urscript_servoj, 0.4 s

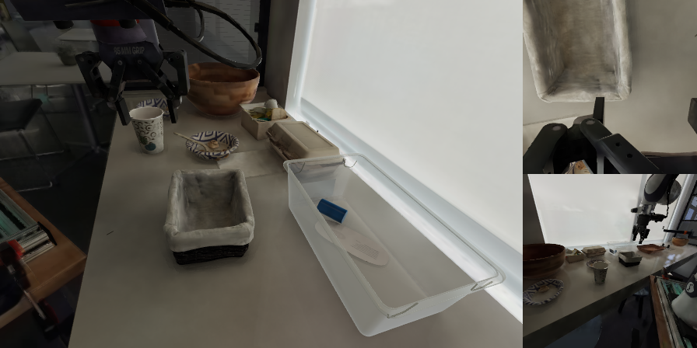R joints -14 -21 -42 -153 -21 142 -78, 251 -342 221, 6 -6 -100, -62 78 -8, 71. Camera 21 -691 396, 71 42 -57, 55 -83 8
servoj([-0.2373, -0.3594, -0.7414, -2.6694, -0.3706, 2.4713, -1.3570])
rq_move(49)

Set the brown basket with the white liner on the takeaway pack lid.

servoj([-0.0988, -0.1191, -0.9770, -2.6899, -0.1785, 2.7419, -1.6943])
rq_move(65)
